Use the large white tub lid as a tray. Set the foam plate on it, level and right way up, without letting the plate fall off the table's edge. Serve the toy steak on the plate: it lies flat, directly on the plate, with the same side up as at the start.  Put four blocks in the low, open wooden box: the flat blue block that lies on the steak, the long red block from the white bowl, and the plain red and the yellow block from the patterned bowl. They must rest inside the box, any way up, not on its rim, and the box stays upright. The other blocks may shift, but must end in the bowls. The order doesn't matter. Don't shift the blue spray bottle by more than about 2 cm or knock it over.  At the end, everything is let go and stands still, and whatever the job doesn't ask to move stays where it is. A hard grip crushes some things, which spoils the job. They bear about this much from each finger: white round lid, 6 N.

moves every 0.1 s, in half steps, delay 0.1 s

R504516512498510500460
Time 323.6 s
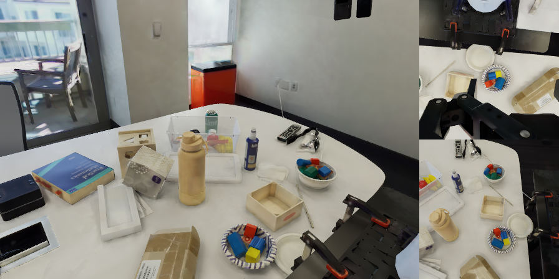C528 R554506361513598487432499427088e636456297

R508532522496520498460
R516560544492540496460
R521580562490556496460
R527604580486572496460
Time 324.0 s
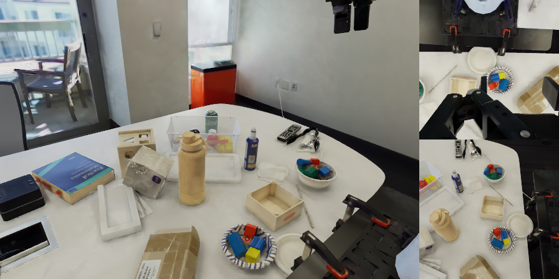C528 R555511365513598484425499434062e634455297

R529620588484582494470
R529628592482588494479
R527632592482590494489
R527630592482592494500
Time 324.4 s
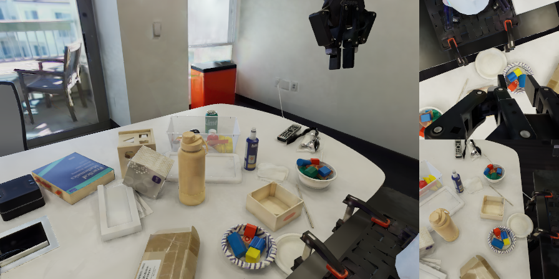C528 R561528378508596474406499467027e626451300

R525630592482592494500
R525628592482592494500
R525628594482592492500
R525626590480592492500
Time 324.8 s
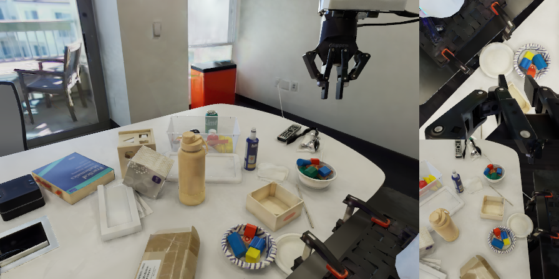C528 R566547392497594465401501511026e616446312

R523624586480592492500
R521620578480592492500
R521616572480592492500
R521610564480590490500
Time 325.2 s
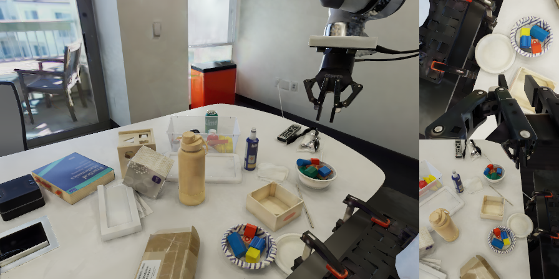C528 R570566403484591461415507553026e608444329

R521608560480590490500
R524622552468584484500
R526636548456578482500
R526646536448574480500
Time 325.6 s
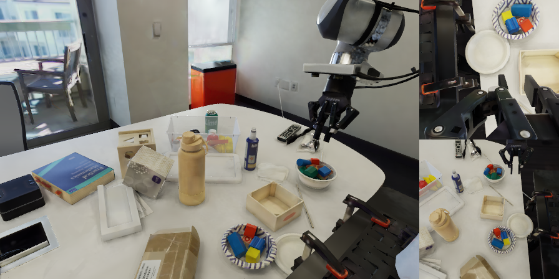C528 R574583409471587460445519582026e604446346

R526652530444572478500
R524652512442570478500
R522646498440570477500
R518632490440570479500
